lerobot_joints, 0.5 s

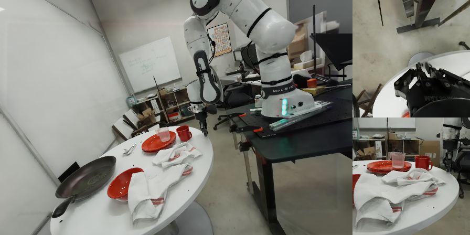R joints -17 30 -1 -152 -9 182 1, 371 -105 14, 0 0 -100, 18 98 0, 22. Camera 354 685 428, 20 -93 -30, -95 -11 -30
{"j1.pos": -16.8, "j2.pos": 29.8, "j3.pos": -1.3, "j4.pos": -152.2, "j5.pos": -8.6, "j6.pos": 182.4, "j7.pos": 0.9, "grip.pos": 25}

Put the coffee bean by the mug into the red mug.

{"j1.pos": -16.7, "j2.pos": 29.9, "j3.pos": -1.3, "j4.pos": -152.1, "j5.pos": -8.7, "j6.pos": 182.4, "j7.pos": 1.6, "grip.pos": 25}
